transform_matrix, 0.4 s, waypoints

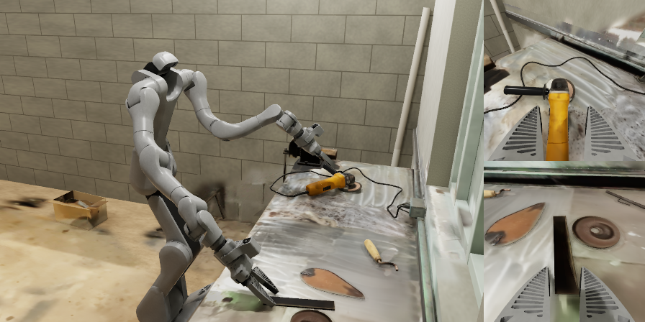R 663 -553 20, 71 9 -70, 12 -99 0, 57. L 689 350 179, 53 47 -70, 66 -75 0, 84. Camera 956 -1673 911, -32 88 -34, 94 34 0
right matrix: 0.696 0.121 0.707 0.663 0.085 -0.993 0.086 -0.553 0.713 0.000 -0.702 0.020; gripper: 0.057
left matrix: 0.525 0.664 0.532 0.689 0.465 -0.748 0.474 0.350 0.712 -0.001 -0.702 0.179; gripper: 0.084

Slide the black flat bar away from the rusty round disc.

right matrix: 0.697 0.110 0.708 0.662 0.076 -0.994 0.079 -0.554 0.713 -0.001 -0.701 0.019; gripper: 0.000
left matrix: 0.530 0.662 0.531 0.690 0.466 -0.750 0.470 0.349 0.709 -0.001 -0.705 0.178; gripper: 0.086
